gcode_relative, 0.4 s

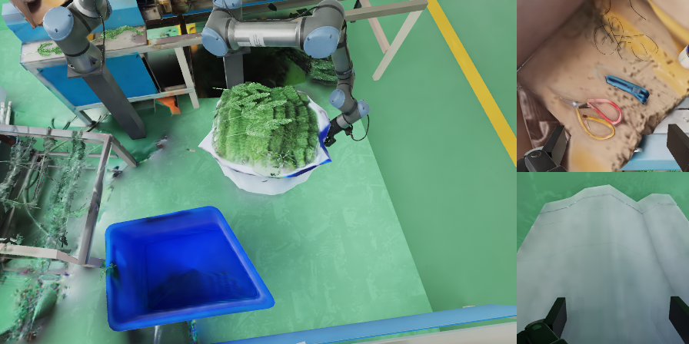R -415 -711 -424, 1 56 -83, -100 2 1, 88. L 373 391 329, 45 -2 -89, -1 -100 2, 87. Camera -1094 -219 1014, 35 -9 -93, -20 -98 2

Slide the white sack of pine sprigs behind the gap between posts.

T1 G91 G1 X2.9 Y16.3 Z0.1 A-0.2 B0.0 C0.0 S87.6
